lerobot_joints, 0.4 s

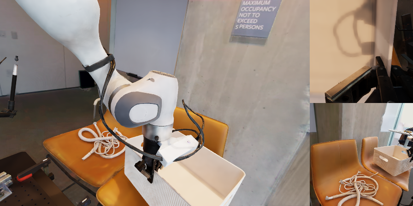R joints -29 17 2 -127 -5 147 -102, 495 -261 159, 2 -4 -100, -98 21 -2, 5. Camera 157 -448 562, 79 51 -34, 58 -80 14
{"j1.pos": -29.4, "j2.pos": 17.2, "j3.pos": 2.0, "j4.pos": -127.0, "j5.pos": -4.9, "j6.pos": 146.8, "j7.pos": -101.7, "grip.pos": 6}

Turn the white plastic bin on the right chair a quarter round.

{"j1.pos": -36.2, "j2.pos": 22.8, "j3.pos": 6.5, "j4.pos": -118.7, "j5.pos": -0.9, "j6.pos": 142.2, "j7.pos": -127.5, "grip.pos": 0}
